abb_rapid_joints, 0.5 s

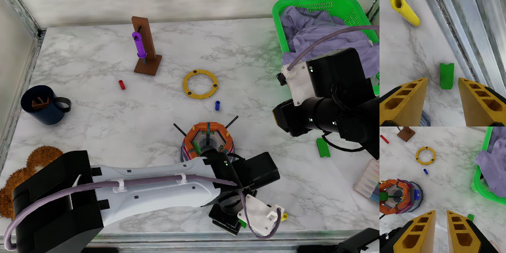R joints 25 70 59 -44 0 -1, 293 -177 171, 52 22 -82, 41 -91 1, 16. L joints -69 112 74 -41 11 49, 106 -76 20, -13 -24 -96, -87 50 -1, 52. Camera -4 8 696, 45 4 -89, -1 -100 -5
T_ROB_R: MoveAbsJ [25.1,69.9,58.5,-43.7,0.1,-1.3], vmax, fine, tool0;
T_ROB_R: g_MoveTo 16.0;
T_ROB_L: MoveAbsJ [-68.7,111.7,74.1,-41.2,10.9,49.2], vmax, fine, tool0;
T_ROB_L: g_MoveTo 51.8;

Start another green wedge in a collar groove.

T_ROB_R: g_MoveTo 16.1;
T_ROB_L: MoveAbsJ [-68.6,112.3,72.7,-41.1,10.8,48.8], vmax, fine, tool0;
T_ROB_L: g_MoveTo 52.7;
